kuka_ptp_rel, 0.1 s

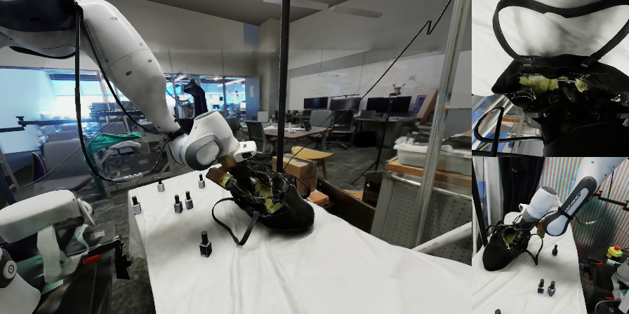R joints 5 27 -7 -125 -5 180 2, 676 -28 109, 48 -7 -88, 0 100 -8, 17. Camera 319 -472 435, 51 81 -30, 84 -54 -4

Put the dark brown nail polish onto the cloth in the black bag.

PTP_REL {A1 -0.27, A2 -0.04, A3 0.24, A4 -0.06, A5 0.04, A6 0.05, A7 -0.15}
GRIP(0.0)
